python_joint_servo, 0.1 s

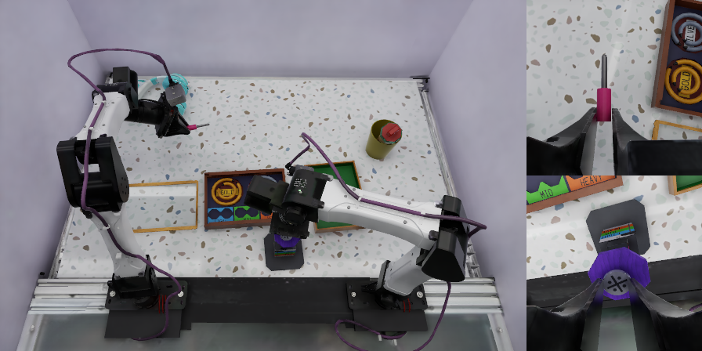R joints 69 89 80 -75 18 78, 122 -44 158, 32 -3 -95, -17 -99 -3, 29. L joints 7 114 93 -55 58 72, 429 227 145, 23 -83 -51, -96 -27 2, 14. Camera -170 24 964, 48 -1 -88, 0 -100 1
right.servo_j([1.199, 1.561, 1.394, -1.303, 0.319, 1.356])
right.gripper.move(0.029)
left.servo_j([0.115, 1.988, 1.629, -0.953, 1.016, 1.256])
left.gripper.move(0.014)

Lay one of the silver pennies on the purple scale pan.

right.servo_j([1.207, 1.563, 1.383, -1.303, 0.341, 1.362])
right.gripper.move(0.044)
left.gripper.move(0.000)
